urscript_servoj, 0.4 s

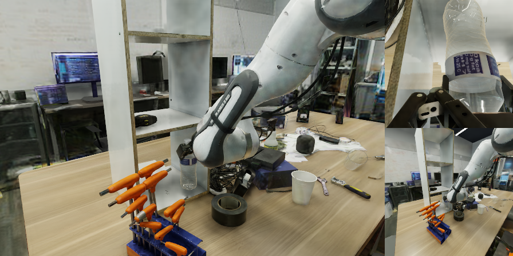R joints 0 32 0 -119 5 196 -4, 746 -9 196, 70 -2 -72, 2 100 0, 63. Camera 90 445 543, 78 -56 -29, -59 -81 0
servoj([-0.0017, 0.5608, 0.0077, -2.0791, 0.0861, 3.4267, -0.0669])
rq_move(73)

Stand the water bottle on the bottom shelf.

servoj([0.0156, 0.6827, 0.0054, -1.9065, 0.0790, 3.3634, -0.0700])
rq_move(187)
